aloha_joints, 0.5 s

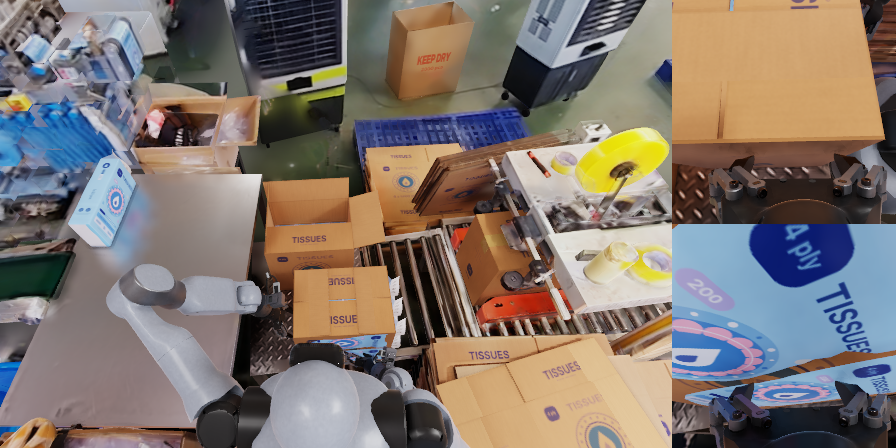R joints -86 54 3 115 65 -25 17, 308 -83 145, 53 43 -73, 6 -88 -48, 90. L joints 124 49 -51 -110 -66 8 17, 370 139 267, 2 -41 -91, -100 -7 1, 90. Camera -114 -41 1619, 57 2 -82, 2 -100 -1
[2.172, 0.852, -0.886, -1.927, -1.158, 0.143, 0.288, 1.00, -1.506, 0.941, 0.060, 2.000, 1.126, -0.433, 0.297, 1.00]

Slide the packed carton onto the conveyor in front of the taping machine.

[2.197, 0.884, -0.929, -1.900, -1.192, 0.143, 0.290, 1.00, -1.444, 0.895, 0.050, 1.982, 1.184, -0.412, 0.302, 1.00]
